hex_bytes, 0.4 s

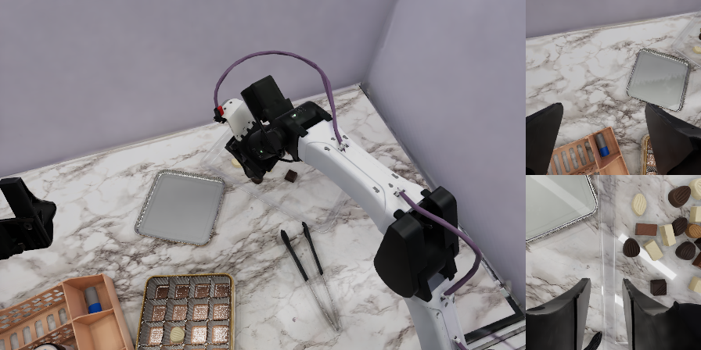R -23 633 417, -48 82 31, 54 0 84, 32. L -350 430 208, -13 42 90, 99 -1 14, 87. Camera 765, 0 85 53, 100 0 0

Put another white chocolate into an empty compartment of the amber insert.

757A2C7DE7768018ADA28800800800800800800000
